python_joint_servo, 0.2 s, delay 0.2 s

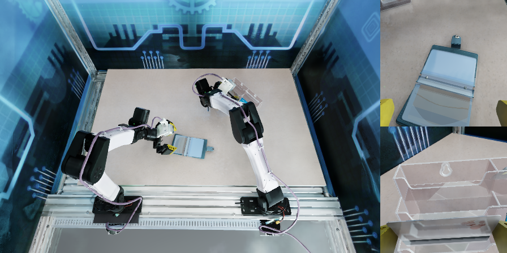R joints 27 145 112 -29 67 61, 551 -200 71, 57 -74 -36, -80 -60 -3, 85. L joints -18 93 42 -5 54 50, 273 78 87, 6 -86 -51, -100 -8 1, 93. Camera -159 -6 953, 50 1 -87, 1 -100 -1
right.servo_j([0.468, 2.526, 1.955, -0.508, 1.168, 1.073])
right.gripper.move(0.085)
left.servo_j([-0.309, 1.624, 0.728, -0.090, 0.934, 0.874])
left.gripper.move(0.093)

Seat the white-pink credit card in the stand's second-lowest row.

right.servo_j([0.471, 2.515, 1.932, -0.507, 1.169, 1.065])
right.gripper.move(0.074)
